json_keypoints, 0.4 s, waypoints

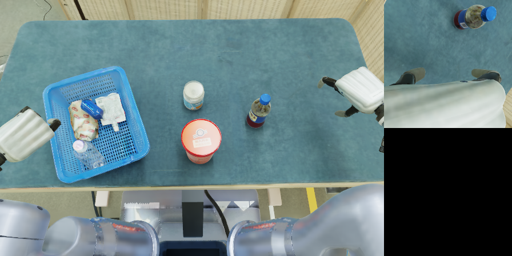R 372 -375 218, 24 24 -94, 77 54 33, 76, tips -4 85 131, -13 148 143, -21 84 90, -36 87 74, -51 84 64. L 275 385 230, 46 21 -86, 55 -83 10, 50, tips 11 89 125, 30 132 147, 29 83 90, 42 89 75, 56 85 62. Camera -17 8 841, 43 -1 -90, 0 -100 1
{"right": {"points": [342.5, -403.7, 331.4, 334.6, -401.6, 202.3, 408.7, -349.4, 234.6], "thumb": [-3.9, 85.2, 130.8], "index": [-13.4, 147.8, 143.5], "middle": [-21.4, 84.1, 90.5], "ring": [-35.6, 86.7, 74.1], "little": [-51.4, 83.6, 63.7]}, "left": {"points": [219.0, 360.0, 333.6, 294.0, 355.8, 233.7, 255.3, 413.6, 226.7], "thumb": [10.9, 89.2, 124.7], "index": [29.7, 131.5, 147.4], "middle": [28.7, 82.7, 90.1], "ring": [42.4, 88.6, 75.1], "little": [56.3, 84.6, 61.8]}}

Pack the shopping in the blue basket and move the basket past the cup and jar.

{"right": {"points": [396.1, -304.8, 346.3, 380.2, -322.9, 219.6, 422.8, -240.4, 237.8]}, "left": {"points": [265.8, 446.3, 338.1, 314.5, 422.8, 224.2, 272.9, 488.2, 219.4], "thumb": [10.7, 90.0, 123.8], "index": [29.7, 131.3, 147.4]}}
